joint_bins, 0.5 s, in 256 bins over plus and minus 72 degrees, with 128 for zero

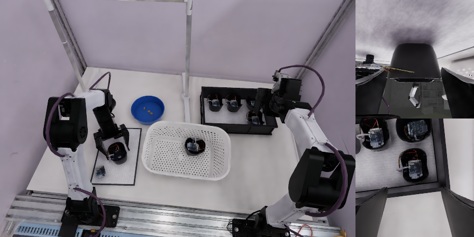R joints -4 94 73 -23 -1 0, 438 -333 168, 72 -5 -69, -6 -100 0, 78. L joints 2 119 78 -74 11 -27, 246 266 42, -40 -23 -89, 52 -85 -1, 83. Camera -128 1 874, 56 3 -83, 9 -100 3

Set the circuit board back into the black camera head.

128 128 128 128 128 128 226 126 118 127 127 124 124 248
